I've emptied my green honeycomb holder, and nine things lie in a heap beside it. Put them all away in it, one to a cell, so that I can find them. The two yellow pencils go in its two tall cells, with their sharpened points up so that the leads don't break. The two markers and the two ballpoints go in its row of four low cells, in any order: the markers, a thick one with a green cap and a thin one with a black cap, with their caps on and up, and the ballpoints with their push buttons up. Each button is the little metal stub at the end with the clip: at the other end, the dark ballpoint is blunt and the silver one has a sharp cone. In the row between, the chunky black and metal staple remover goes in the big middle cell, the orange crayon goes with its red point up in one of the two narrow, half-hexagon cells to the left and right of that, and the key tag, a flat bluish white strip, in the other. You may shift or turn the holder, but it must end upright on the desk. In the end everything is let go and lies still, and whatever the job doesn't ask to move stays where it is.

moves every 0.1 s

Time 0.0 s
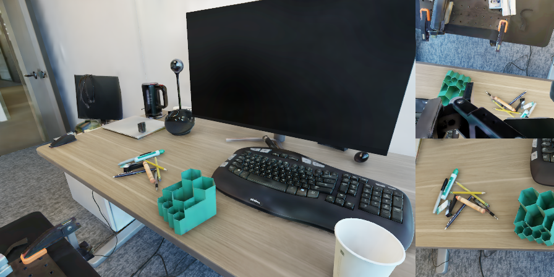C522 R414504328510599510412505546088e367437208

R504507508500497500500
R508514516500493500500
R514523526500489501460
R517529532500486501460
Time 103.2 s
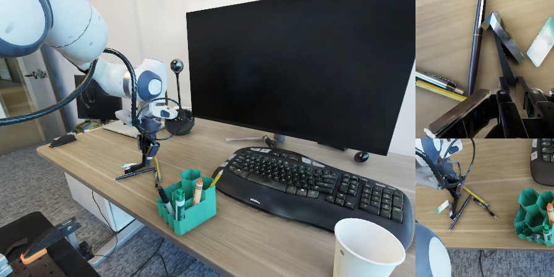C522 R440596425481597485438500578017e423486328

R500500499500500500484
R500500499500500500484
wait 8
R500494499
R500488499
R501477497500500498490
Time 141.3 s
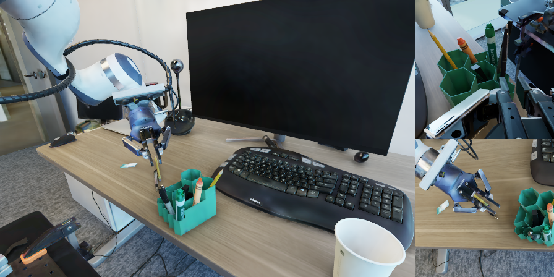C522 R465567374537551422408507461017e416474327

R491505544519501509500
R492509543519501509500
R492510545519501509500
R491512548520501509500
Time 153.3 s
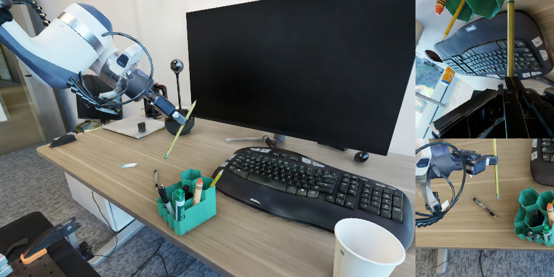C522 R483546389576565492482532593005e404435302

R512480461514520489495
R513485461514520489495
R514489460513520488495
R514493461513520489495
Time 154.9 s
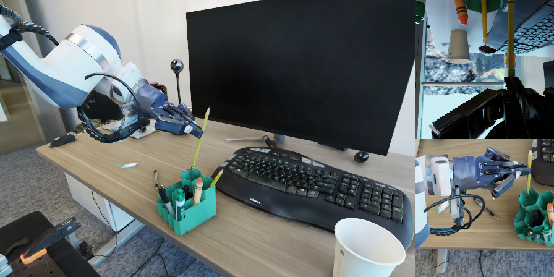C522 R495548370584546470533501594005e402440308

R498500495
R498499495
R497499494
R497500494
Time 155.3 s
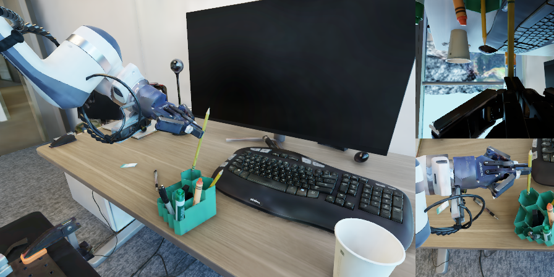C522 R495548370584546469534500594005e402440308

R497500494
R497499495
R497499496
R498499497
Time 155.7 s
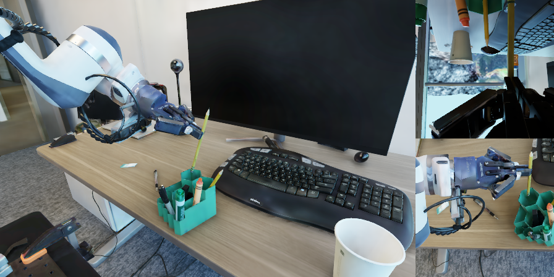C522 R495548370583546468536500593005e402440308

R498499497
R498498497
R498498498
R498498498
R499499498
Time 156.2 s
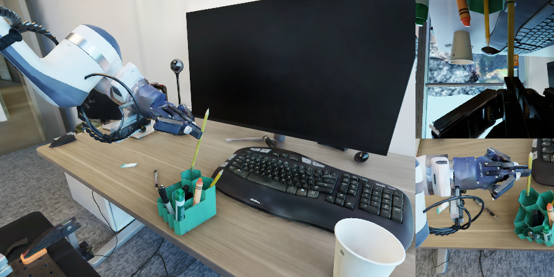C522 R494548369583547468536500593005e402440308

hold
hold
hold
hold
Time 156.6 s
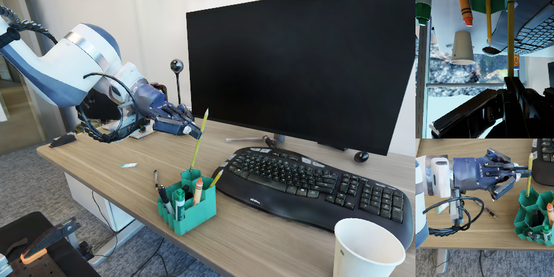C522 R494548369583547468536500593005e402439307

hold
R502505503
R504509505
R504517506
R504525507
R502533508
R501539510
R500542512
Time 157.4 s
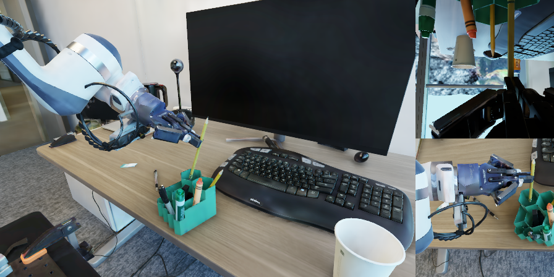C522 R494554368582546468535502594005e402442310

R500542513
R502533514
R502531513
R502529513
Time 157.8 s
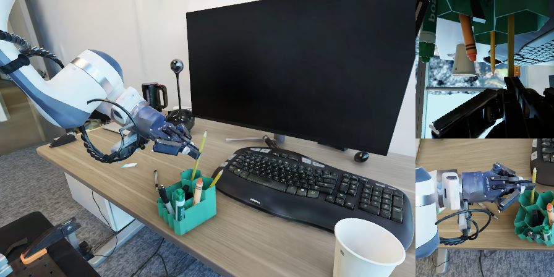C522 R493561368583546468535502594005e401446314

R502528513
R502525512
R502524512
R502523511
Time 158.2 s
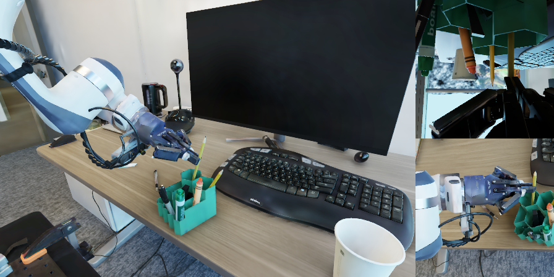C522 R492565369583546468535502594005e401448316

R502523511
R502522511
R501519509
R500516507
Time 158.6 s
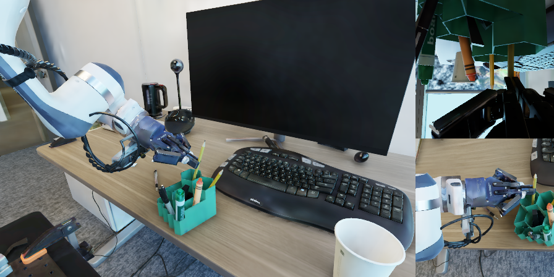C522 R492568369583546468535502594005e401450317

R500514506503500500514
R501513507503500500508
R501513507503500500507
R501513507
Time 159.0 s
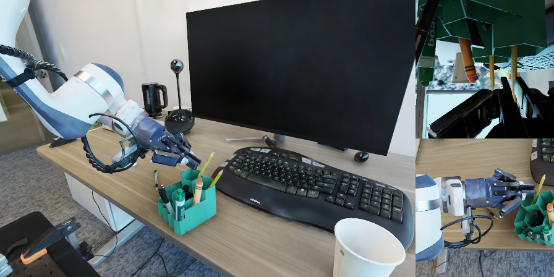C522 R491568369583546468536502593013e401450317

R501513507
R501513507
R502511506
R502508505
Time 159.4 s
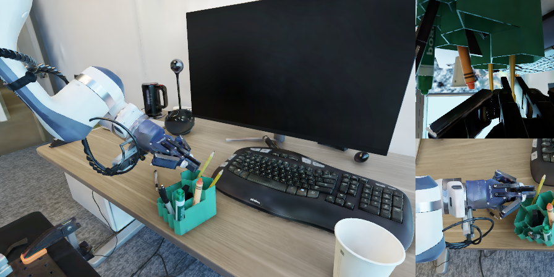C522 R491570370583546469535500594013e401451318

R503504504
R503501503
R502499501
hold
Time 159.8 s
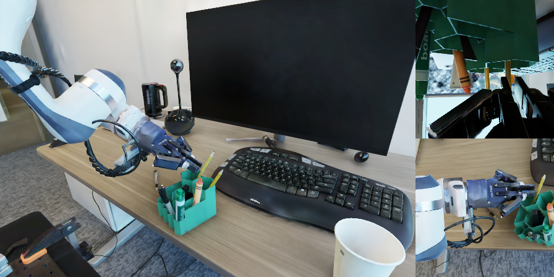C522 R492571371583546469535499594013e401453319

hold
hold
hold
hold
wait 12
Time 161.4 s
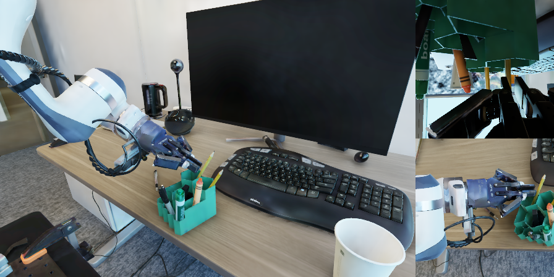C522 R492571371583547469536499593013e401452319

hold
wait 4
R495497503
R490493505
R482486508
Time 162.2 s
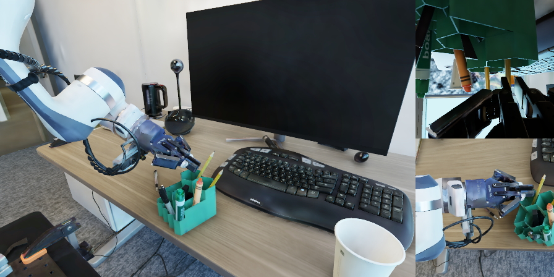C522 R490570372583547470535499594013e401451318

R475480510499500501500
R466473514499499504500
R459470518500498508500
R457474521501497512500
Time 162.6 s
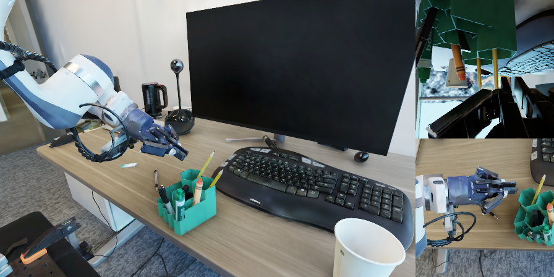C522 R481564378581552474531500595013e399447315

R457480521501497515500
R462487519501497515500
R463498521501497516500
R463507524501496517500
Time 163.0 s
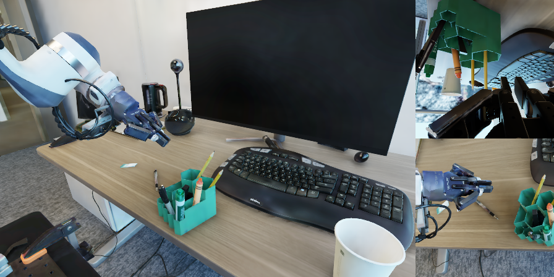C522 R470559385575562477527503596013e398442310

R463513527502496518500
R475512521501497513500
R476512524502497513500
R474514527502497514500
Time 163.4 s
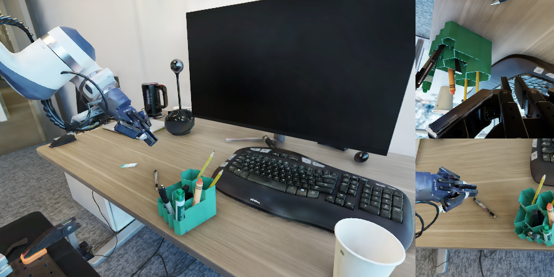C522 R459562391565574483520505598013e399441309

R468516531502496516500
R476513526502497513500
R475515527501497513500
R473518529501497514500
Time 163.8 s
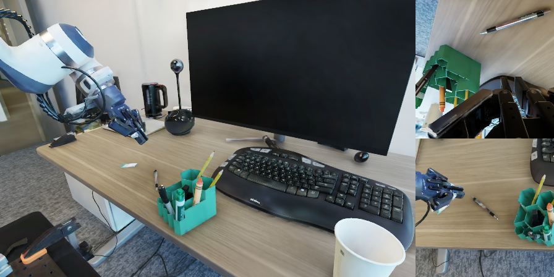C522 R450563398555582487514506599013e400441309

R468521533502496516500
R477519528501498512500
R477524528501498513521
R475529530501497514521
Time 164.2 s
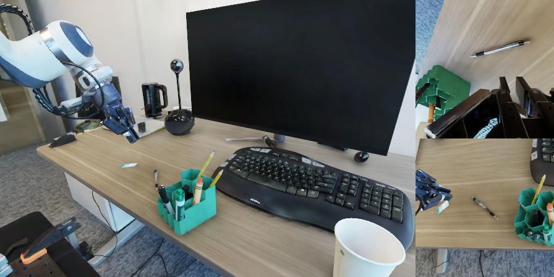C522 R441565405544589492508506600021e401442310

R470533534501496517518
R478529528501498512509
R478532529501498513500
R476535530501497514500
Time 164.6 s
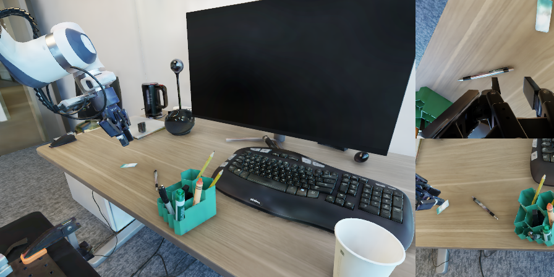C522 R433570411532594495502505600034e404446313

R471540533501496517500
R480535527501498513500
R480538527501498513500
R479540526501498514500
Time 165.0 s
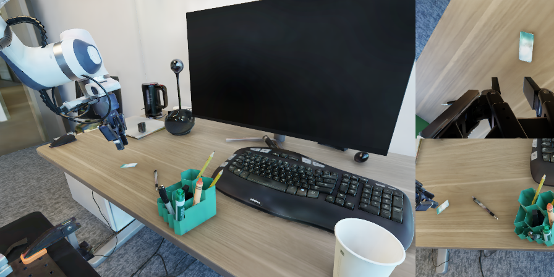C522 R426576417520598498496503600034e407451317

R476542527501498515500
R483536522500499511500
R488537518500500510500
R492536515500500508500
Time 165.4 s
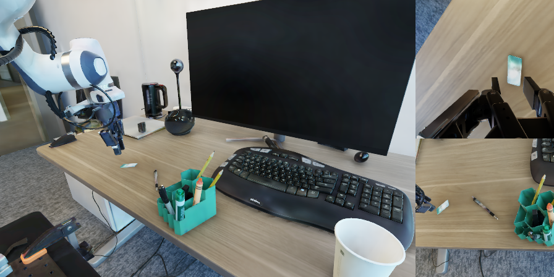C522 R421582421511599499492501600034e409455320

R493536513500500508500
R494535511500501507500
R494532510500501506500
R495529508499502506500
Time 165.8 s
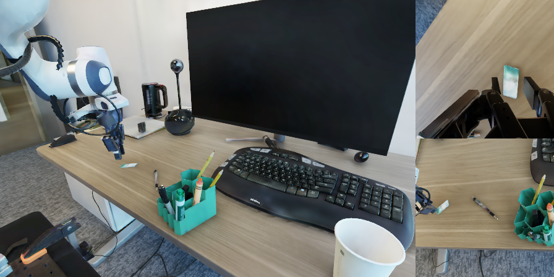C522 R420588423505600500490500599034e412460322

R496527507499502505500
R497526506499502505500
R498527506499502504500
R498527505499502504500
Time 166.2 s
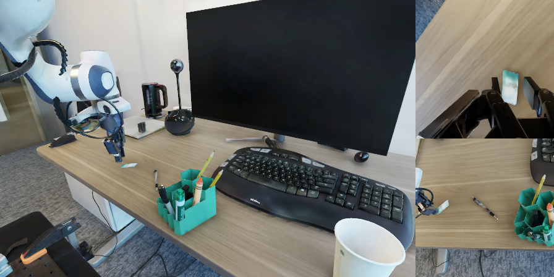C522 R419590424503600500489500599034e413462323

R498524505499502504500
R498521505499502503500
R498519504499503503500
R498517504499503502500
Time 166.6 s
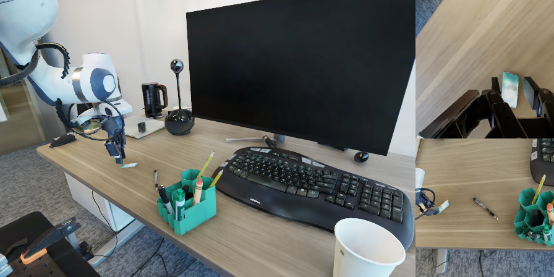C522 R419592424502600500489500599034e413463324

R498517504499503502500
R498517504499503502500
R498516503499502502500
R499512502
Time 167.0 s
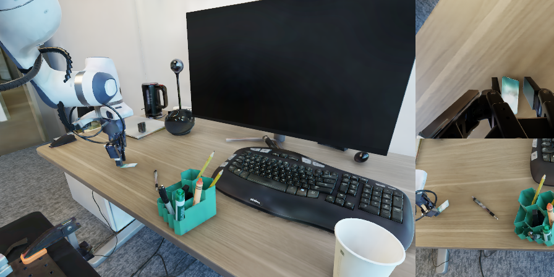C522 R419595425500600500491500600034e414466325

R500506502
hold
R500497500
R500496499
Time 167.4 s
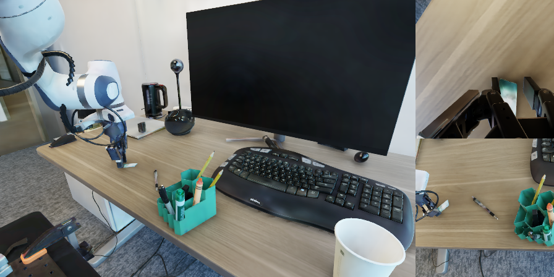C522 R419597426499600500491500600034e414468326

R500497497
R499498497
R500498496
R500498496
R500498496
R501498496
R501498496
R501498496
R501498496
R501498497
R501498497
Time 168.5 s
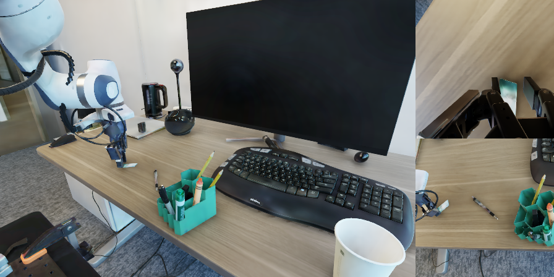C522 R419596425500600500491500600034e414467325

R500499498
hold
hold
hold
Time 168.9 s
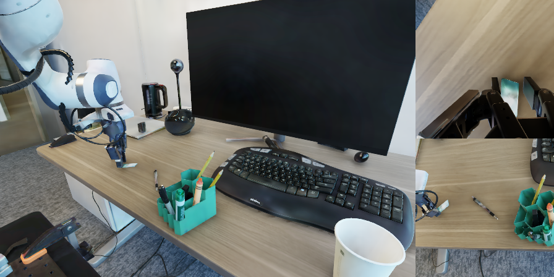C522 R419596425500600499491501600034e413467325

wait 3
R501502501
R501503502
R501504502
R501505502
R500506502
R500507503
R500508503
R500509503
R499508503
R499508503
R499508504
R499507504
R500507505
R500507505
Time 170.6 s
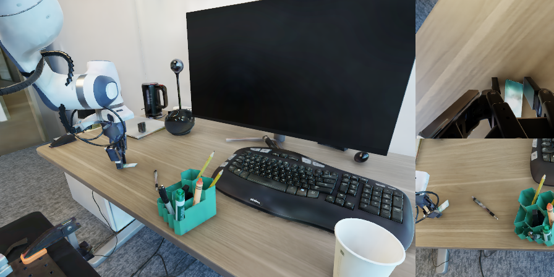C522 R419597424500600499491501600034e413467325

R500506506
R501504507
R501503507
R500503505
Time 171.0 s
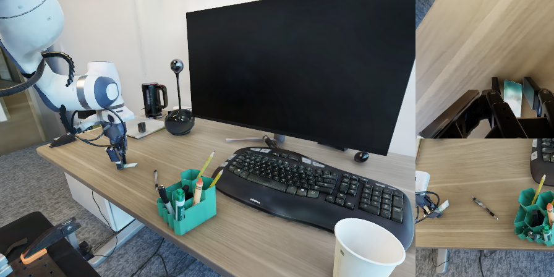C522 R419598424500600499491501600034e413468326

R500503504
R500503503
R500503502
R500503501
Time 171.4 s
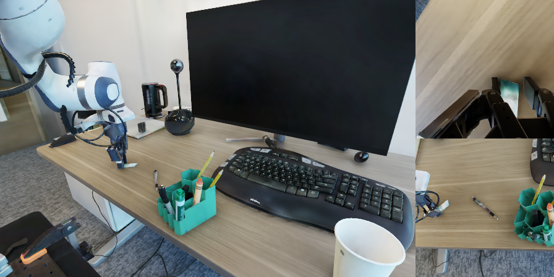C522 R419598425500600500491500600034e413468326

R499503500
R499503499
R499503499
R499503499500500500466
